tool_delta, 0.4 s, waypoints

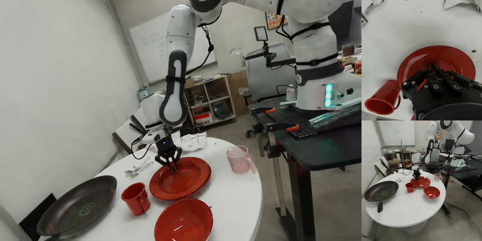R -169 424 678, -1 100 -7, 98 2 21, 11. Camera 455, -10 30 95, 95 31 0

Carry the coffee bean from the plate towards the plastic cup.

R493510482498499500495
